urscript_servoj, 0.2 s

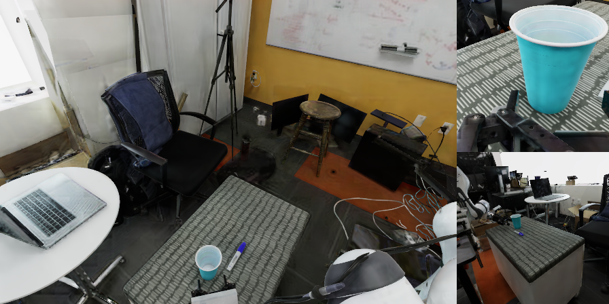R joints 59 74 -24 -97 -70 130 -19, 563 153 55, 63 -68 -37, -73 -68 1, 88. Camera 360 471 951, 38 -68 -62, -85 -52 6
servoj([1.0219, 1.2852, -0.4140, -1.6913, -1.2211, 2.2759, -0.3326])
rq_move(0)

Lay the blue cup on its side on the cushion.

servoj([0.9639, 1.3234, -0.4383, -1.6386, -1.2644, 2.3185, -0.3341])
rq_move(1)
